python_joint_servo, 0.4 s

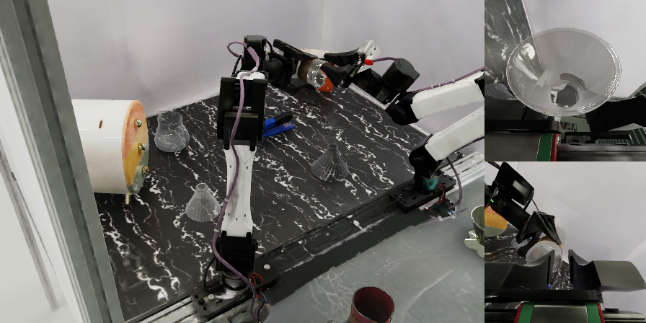R joints 21 54 16 63 -10 -25, 303 -175 313, 77 48 43, 27 -85 46, 30. L joints -39 113 90 11 43 -80, 333 -140 283, 13 -98 -16, -1 -16 99, 69. Camera -616 690 938, 66 -43 -62, -54 -84 0
right.servo_j([0.361, 0.948, 0.286, 1.107, -0.169, -0.441])
right.gripper.move(0.030)
left.servo_j([-0.674, 1.969, 1.563, 0.189, 0.756, -1.393])
left.gripper.move(0.069)

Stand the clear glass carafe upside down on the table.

right.servo_j([0.358, 0.639, 0.221, 0.837, -0.178, -0.440])
left.servo_j([-0.676, 1.958, 1.555, 0.185, 0.758, -1.379])
left.gripper.move(0.027)
